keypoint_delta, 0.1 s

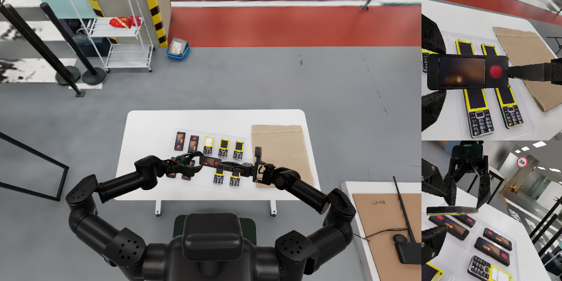R 35 1094 360, -92 27 29, 38 79 48, 43. L -64 1115 390, 66 66 36, -11 56 -82, 55. Camera 1243, -1 91 42, 100 2 0

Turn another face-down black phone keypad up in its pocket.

R469507511501503501497496497 L500500500502494508499506491
